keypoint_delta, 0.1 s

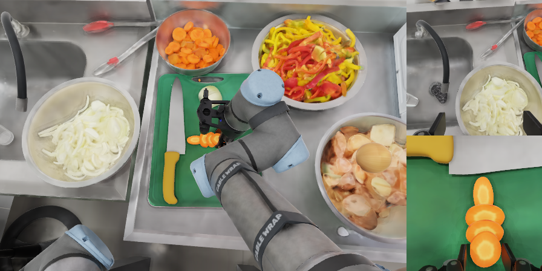R 18 780 269, -26 97 0, 3 1 100, 44. L -424 391 236, 5 88 47, 99 0 -11, 88. Camera 808, -3 94 34, 100 4 0

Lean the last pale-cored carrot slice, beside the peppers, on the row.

R500483500499500506499499497 L500500500504500500496500500
